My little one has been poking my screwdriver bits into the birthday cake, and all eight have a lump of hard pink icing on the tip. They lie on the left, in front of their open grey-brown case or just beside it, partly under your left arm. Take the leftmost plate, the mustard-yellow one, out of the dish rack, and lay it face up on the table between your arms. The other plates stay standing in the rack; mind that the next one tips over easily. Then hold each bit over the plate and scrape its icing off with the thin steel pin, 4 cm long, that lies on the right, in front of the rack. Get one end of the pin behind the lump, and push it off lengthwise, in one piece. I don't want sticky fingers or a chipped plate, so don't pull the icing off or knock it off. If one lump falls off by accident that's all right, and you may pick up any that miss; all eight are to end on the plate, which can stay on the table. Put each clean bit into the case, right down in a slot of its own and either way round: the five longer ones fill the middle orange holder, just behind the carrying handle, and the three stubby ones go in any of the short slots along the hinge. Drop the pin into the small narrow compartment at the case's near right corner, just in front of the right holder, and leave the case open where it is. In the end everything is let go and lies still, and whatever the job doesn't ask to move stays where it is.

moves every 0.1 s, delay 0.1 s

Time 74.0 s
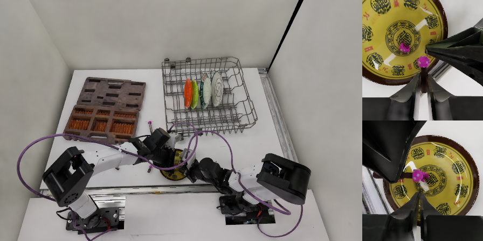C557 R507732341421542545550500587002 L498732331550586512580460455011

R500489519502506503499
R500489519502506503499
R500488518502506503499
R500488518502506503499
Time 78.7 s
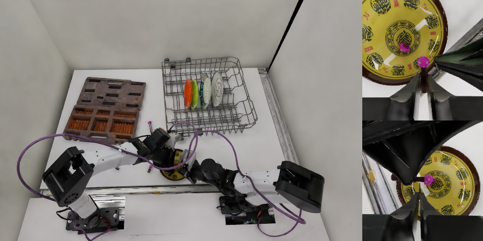C557 R506726337418538542545500589002 L498732331550586512580460455011

R501504498
R502504499
R502504498
R502504498
R502504498
R502504498
R502503498
R502504499
R502503499
R502503499
R501503498
R501503498
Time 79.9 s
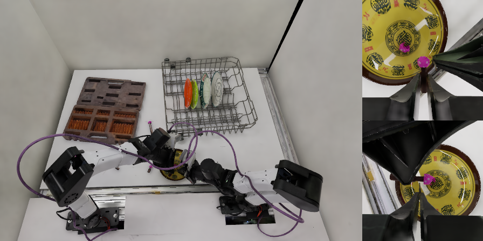C557 R506727337418539542545500589002 L498732331550586512580460455011

R501502499
hold
hold
hold
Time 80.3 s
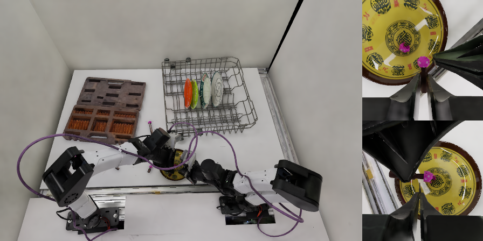C557 R506728337418540542545500589002 L498732331550586512580460455011

hold
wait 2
R496499501501500501499
R492498504501500502499
R491499505
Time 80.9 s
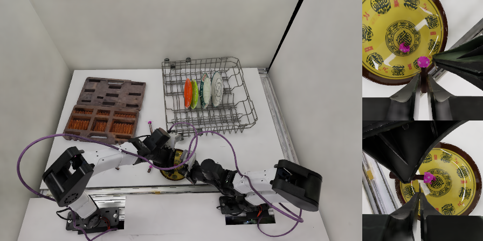C557 R506728337418539542545500589002 L498732331550586512580460455011

R490498505
R489495505501500503499
R488493506502500503499
R490493505501500503499
